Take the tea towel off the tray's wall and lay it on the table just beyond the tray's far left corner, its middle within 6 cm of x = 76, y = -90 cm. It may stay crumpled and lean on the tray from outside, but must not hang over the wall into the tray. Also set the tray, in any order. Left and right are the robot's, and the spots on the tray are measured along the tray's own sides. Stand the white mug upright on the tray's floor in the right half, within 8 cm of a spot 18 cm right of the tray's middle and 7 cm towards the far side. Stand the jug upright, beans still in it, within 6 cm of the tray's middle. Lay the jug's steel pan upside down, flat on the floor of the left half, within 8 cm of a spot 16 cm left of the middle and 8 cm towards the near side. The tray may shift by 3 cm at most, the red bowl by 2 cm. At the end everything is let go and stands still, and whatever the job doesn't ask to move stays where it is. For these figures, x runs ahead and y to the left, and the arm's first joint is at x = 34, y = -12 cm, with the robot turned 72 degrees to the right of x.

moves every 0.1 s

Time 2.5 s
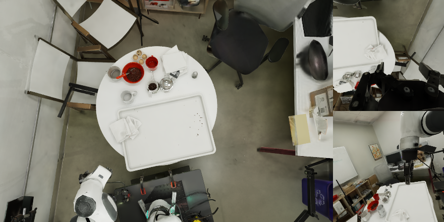C582 R416764214480596522403484485088e500687104

R501508511500500500460
R502515523500499499460
R503530544501498498461
R506542562501497497472
R507551575500496496482
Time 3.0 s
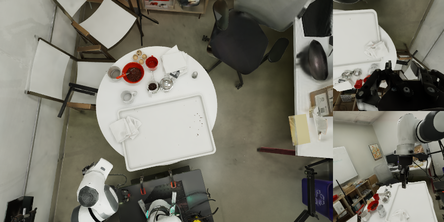C582 R417771224481595524402485484050e495683113

R506556581499496496492
R503556583499496496500
R501555584499495497500
R500555584499495497500
R500554585499495497500
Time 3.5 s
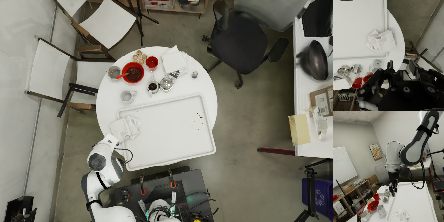C582 R421791252485596524402490481046e484680145

R500554585500495497500
R499555585500495497500
R499556585500496498500
R499556585500496498500
R500556586500497498500
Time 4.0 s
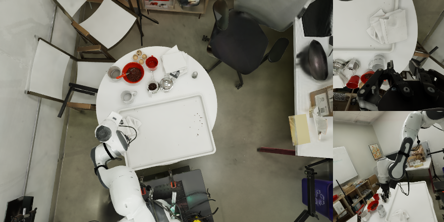C582 R422811280488596523403494476046e480690178

R501556587501496497500
R501556587501496497500
R501556587501495496500
R500555584501495496500
R500554581501495495500
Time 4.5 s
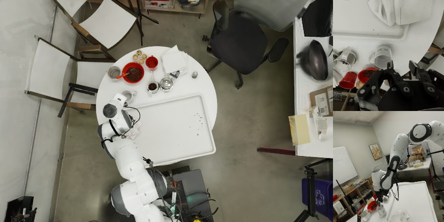C582 R424830309490596525404496473046e476710201

R499545567500496496500
R499537555500496496500
R498523536500497497500
R499511522500497497500
R500504511500498497500
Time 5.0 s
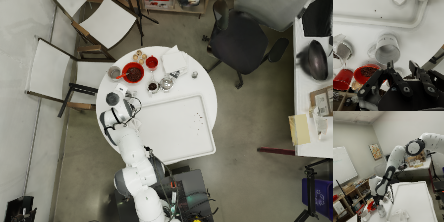C582 R423841325490596525404498472046e474728212

R501500505499498497500
R502500501499498497500
R503501500499498497500
R503502500499499497500
R502502499
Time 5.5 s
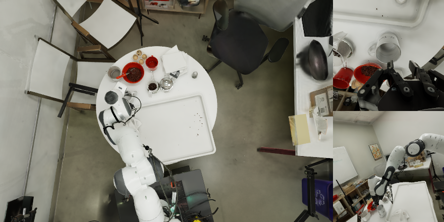C582 R424841326492597524405500470046e473729212

R501502500
hold
hold
hold
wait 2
R499513499
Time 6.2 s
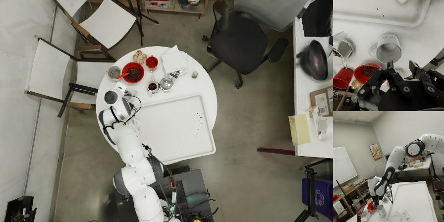C582 R424841326493597524405500470046e472730212

R498527499
R497535500
R496537502502500501500
R495532505503500502500
R496526507503500502500
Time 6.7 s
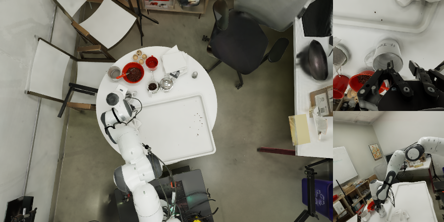C582 R424853324493597523405500469046e471736214

R496515507
R497506507
R497500506
R497498505
R498498504502500501460
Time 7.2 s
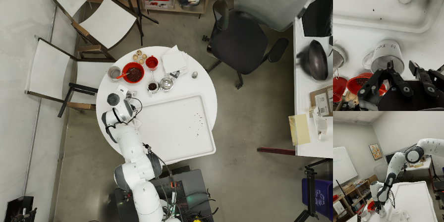C582 R423856325493597523405500470044e471739215

R498499503502500501460
R498500502502500501460
R499501501501500500468
R500501500500500500478
R500501500500500500488
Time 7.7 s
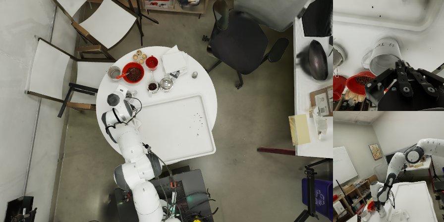C582 R423856326492597525405500469007e471739215

R501501500500501500493
R501501500500501500493
R501500500500501500493
hold
hold
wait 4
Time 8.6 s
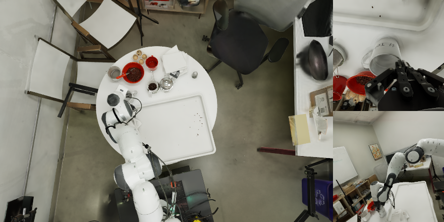C582 R423856326492597525405500470007e471738215

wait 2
R500487499
R500473499
R509452493
R518433487
R540439469499502500493
R559453452498504500493
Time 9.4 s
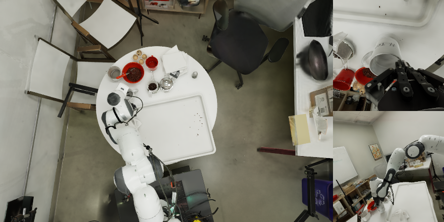C582 R428844326493596527404501472007e474730212

R574470440497504500493
R580482433497505501493
R582486436498504501493
R580485440499503501493
R580482449499502501493
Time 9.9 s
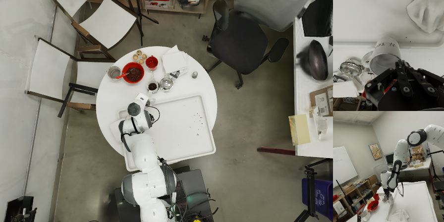C582 R459843310496597525402501480007e487712205

R579481456500502501493
R579480464500502501493
R578480470501501502493
R576481475501501502493
R575481479501501502493
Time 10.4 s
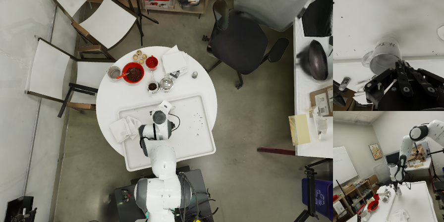C582 R494843300498597524401501487007e501705199

R575482482502501502493
R574482484502501502493
R572485486502501502493
R570488487
R551504491502499501493
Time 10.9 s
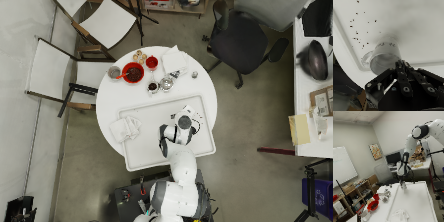C582 R527842293499597524400501493007e515705195

R532520496
R509528502502498502493
R495531508502497502493
R492524512503497501493
R495516514503497500493
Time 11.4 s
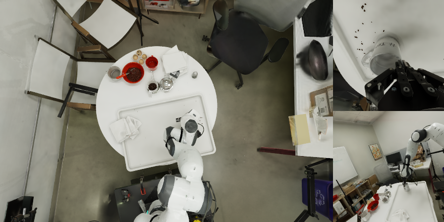C582 R533854290498597524400499494007e521710197

R498504514503497500493
R499500511501497500493
R498500509501497500493
R498500508501497500493
R498500508501497500539
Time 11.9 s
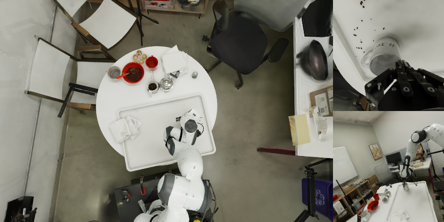C582 R533855291498597525400500494008e521711198

R498500508501497500539
R497500507501498500536
R497500504500499500526
R497499502500499501517
R498498500500500501508
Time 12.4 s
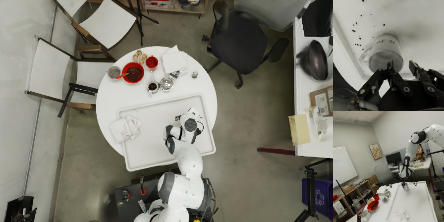C582 R533855293498597526400500491045e521713199

R499498499
R499498498
R499498498
R499498498
R499498498
R499498498
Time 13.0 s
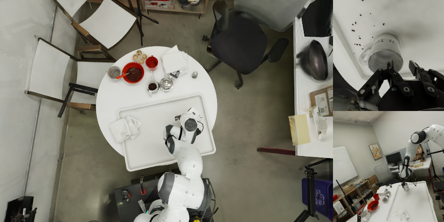C582 R532855293497596526400500491046e521713199

R500499498
R500499497
R500499497
R500499497
R500499498
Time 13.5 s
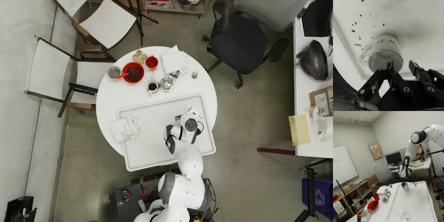C582 R532855293497597526400499492046e521712199

R499499498
R499499498
R500499499
R500499499
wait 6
R501486496
R501471492
R491452496
R481437501501500499500
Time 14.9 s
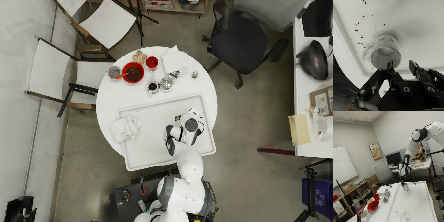C582 R532848293497597526400500491046e519708196

R460451521502500498500
R444470538502501498500
R432491552503502498500
R430505562503503497500
R437510566503503497500
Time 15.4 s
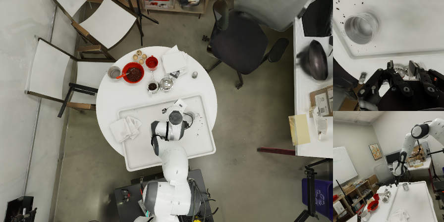C582 R509835305498596529401501490046e506704196

R445513569503503496500
R455514565503502496500
R461514562503502496500
R457515565503502496500
R451515570503502496500
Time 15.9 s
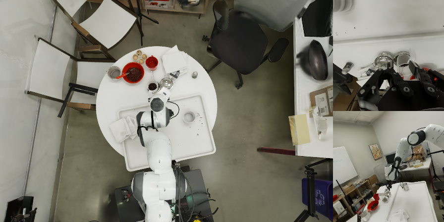C582 R488835324501595531401504491046e494714206

R444518575503502496500
R440521577504502496500
R449524568503502496500
R461525558503502496500
R479523542503502496500
